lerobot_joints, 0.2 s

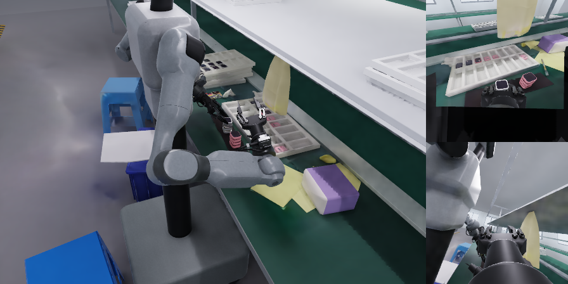R joints 86 -47 -142 99 63 38 -87, 255 -159 302, 15 93 32, 94 -23 24, 60. L joints 81 -40 11 -129 -41 31 -36, 289 92 70, 64 -30 -71, -42 -91 1, 52. Camera -251 -1084 878, 30 75 -59, 93 -37 0
{"right_j1.pos": 85.7, "right_j2.pos": -46.6, "right_j3.pos": -141.7, "right_j4.pos": 98.6, "right_j5.pos": 62.9, "right_j6.pos": 37.8, "right_j7.pos": -87.0, "right_grip.pos": 68, "left_j1.pos": 80.5, "left_j2.pos": -40.1, "left_j3.pos": 11.3, "left_j4.pos": -129.4, "left_j5.pos": -41.4, "left_j6.pos": 30.6, "left_j7.pos": -35.8, "left_grip.pos": 58}

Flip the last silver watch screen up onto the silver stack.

{"right_j1.pos": 85.7, "right_j2.pos": -46.6, "right_j3.pos": -141.7, "right_j4.pos": 98.6, "right_j5.pos": 62.9, "right_j6.pos": 37.8, "right_j7.pos": -87.0, "right_grip.pos": 69, "left_j1.pos": 80.5, "left_j2.pos": -40.1, "left_j3.pos": 11.3, "left_j4.pos": -129.4, "left_j5.pos": -41.4, "left_j6.pos": 30.6, "left_j7.pos": -35.8, "left_grip.pos": 33}
